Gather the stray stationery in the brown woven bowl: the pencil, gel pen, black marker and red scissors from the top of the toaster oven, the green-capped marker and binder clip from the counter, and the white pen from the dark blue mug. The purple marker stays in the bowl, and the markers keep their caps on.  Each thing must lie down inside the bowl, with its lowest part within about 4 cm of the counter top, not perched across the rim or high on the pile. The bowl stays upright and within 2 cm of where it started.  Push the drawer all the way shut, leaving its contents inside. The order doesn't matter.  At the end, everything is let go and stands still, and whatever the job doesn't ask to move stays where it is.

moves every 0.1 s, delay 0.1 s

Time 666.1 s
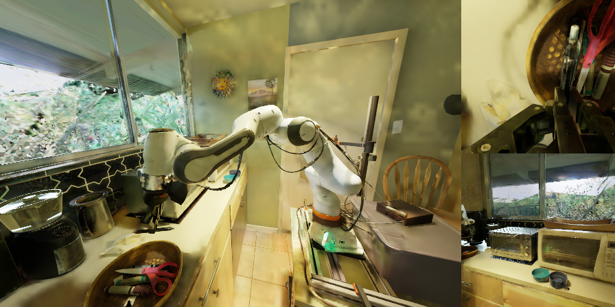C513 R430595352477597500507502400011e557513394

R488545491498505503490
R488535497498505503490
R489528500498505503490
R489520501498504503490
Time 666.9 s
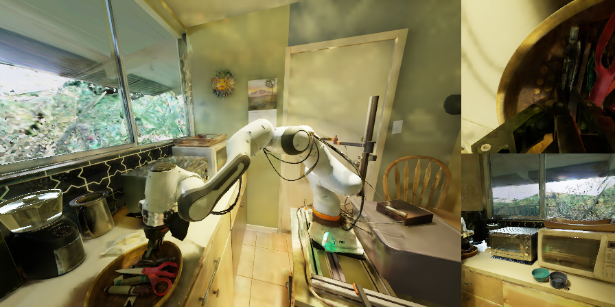C513 R430617350477597500507501400011e552519392

R489498501499505503490
R489495501498504503490
R490494501498504502490
R490494501498504502514
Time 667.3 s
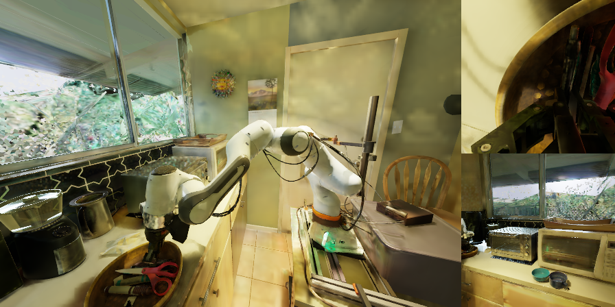C513 R430618350476597500506501400011e551520392

R490494501499504502510
R490494501499504502510
R492495500499503502500
R494497499
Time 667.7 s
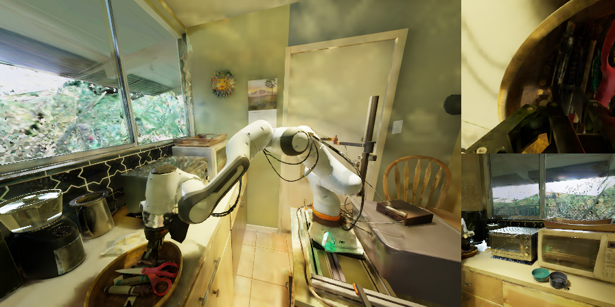C513 R428617350475597500503501400021e551520392

R496499498
R498501499
R499502499
hold
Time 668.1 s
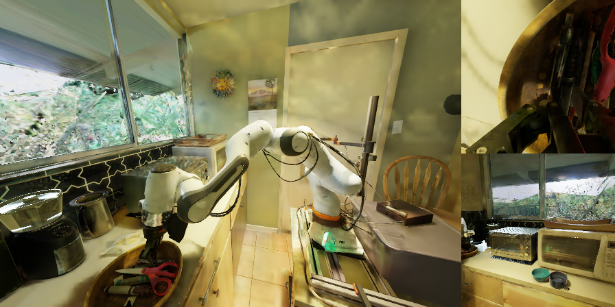C513 R427617350474597499502500400021e551520392

hold
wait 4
R501491500
R501483500
R502467500
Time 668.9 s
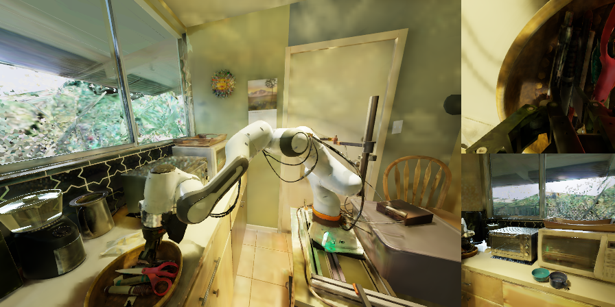C513 R426616350473596499502500400021e551520392

R504455501
R512441497501500497540
R519433492501499497540
R526437485500499496540
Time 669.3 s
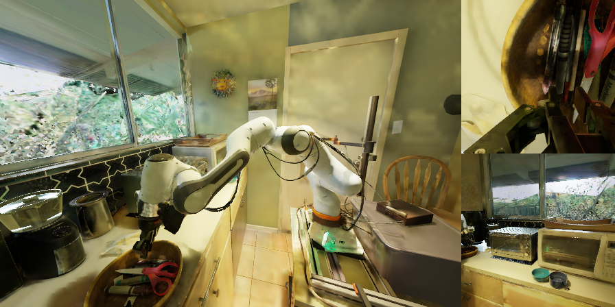C513 R425603349471596500502501400034e553517391

R531446481500499496540
R531462483499500496540
R528474486499500496537
R522487493499500496528
